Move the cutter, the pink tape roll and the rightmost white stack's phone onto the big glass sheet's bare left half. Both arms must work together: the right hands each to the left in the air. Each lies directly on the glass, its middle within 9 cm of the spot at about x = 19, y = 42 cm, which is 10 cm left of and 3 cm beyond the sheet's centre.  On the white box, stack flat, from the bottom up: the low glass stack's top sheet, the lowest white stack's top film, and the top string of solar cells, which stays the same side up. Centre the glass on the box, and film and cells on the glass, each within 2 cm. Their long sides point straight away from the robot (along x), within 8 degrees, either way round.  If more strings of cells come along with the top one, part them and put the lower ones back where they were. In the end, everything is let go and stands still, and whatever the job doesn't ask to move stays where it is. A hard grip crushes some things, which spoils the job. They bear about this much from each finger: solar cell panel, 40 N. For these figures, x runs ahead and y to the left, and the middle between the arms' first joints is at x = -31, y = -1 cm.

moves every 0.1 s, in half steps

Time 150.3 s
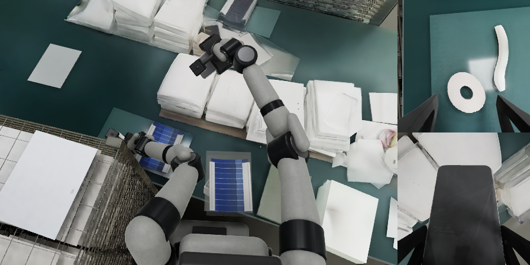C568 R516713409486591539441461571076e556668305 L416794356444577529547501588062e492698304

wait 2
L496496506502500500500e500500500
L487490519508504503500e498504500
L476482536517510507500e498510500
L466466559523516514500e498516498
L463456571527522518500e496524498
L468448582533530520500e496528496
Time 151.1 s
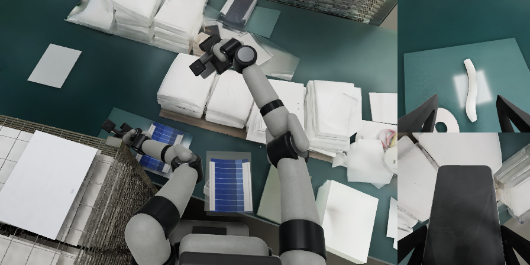C568 R516713409487591539441461571076e556668305 L411786371443565551560489579062e492700304

L475434594538536521500e496532494
L493422603540542523500e498536494
L516412607540548525500e497538492
L542406605540554527500e499538490
L571404601540560527500e499540488
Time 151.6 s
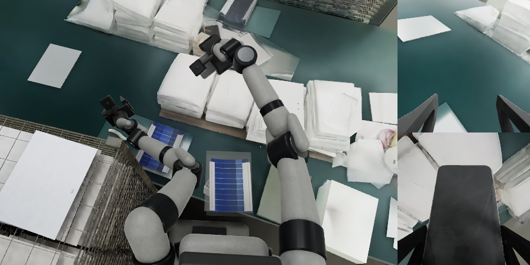C568 R516713409487591539441461571076e556669305 L413764397461531587587482546062e491708302

L598404587538564527500e501542486
L621408572536566528500e503542484
L642418550536568526500e505540482
L661430531532570526500e505540480
L663442507530568528500e507538479
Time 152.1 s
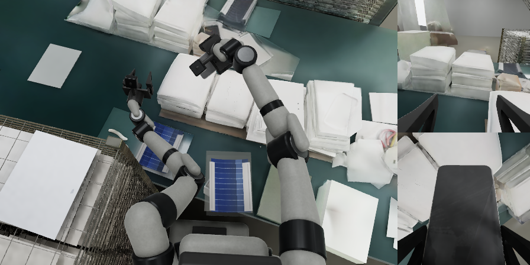C568 R516713409487591539441461571076e556669305 L451736416524493597597503476062e493717298

L663450486530564526500e507536479
L658464471526560524500e508534477
L646476460524554522500e508530477
L629484453519550519500e507526479
L607490452517542515500e507522481
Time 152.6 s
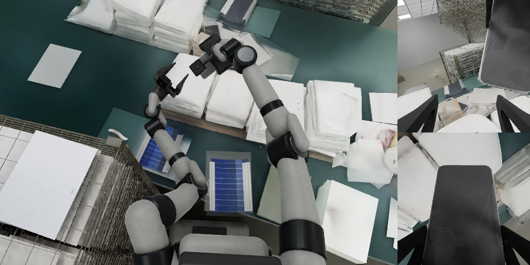C568 R516713409487591539441461571076e556669305 L489725408570484569571530436062e494724294

L583494456515532513500e505518484
L560500464511524511500e505514488
L534504476506514506500e503510492
L515502489504506502500e502506496
L506502496
